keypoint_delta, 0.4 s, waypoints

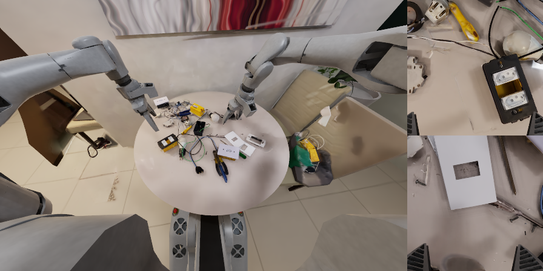R 166 495 532, -12 97 20, -91 -3 -41, 93. L -277 452 471, 16 98 6, 35 0 -94, 119. Base. Head 0 51. Camera 625, 0 77 63, 100 1 0

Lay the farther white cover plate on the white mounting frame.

R530551455522503476537511431 L500500500500500500500500500 B500500500
